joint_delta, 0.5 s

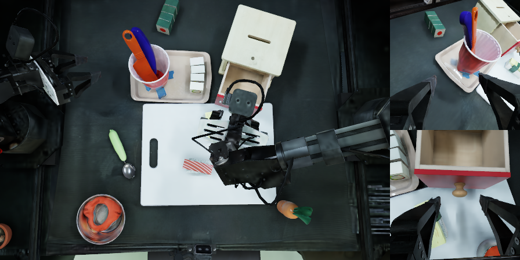R joints 14 25 5 -33 84 130, 21 -83 74, 60 -20 -77, -27 -96 4, 55. L joints 32 -54 81 -29 -1 6, 131 258 135, 47 -76 -44, -69 -63 35, 60. Camera -99 17 713, 14 0 -99, -1 -100 0

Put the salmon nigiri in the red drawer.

R520455485540429220501
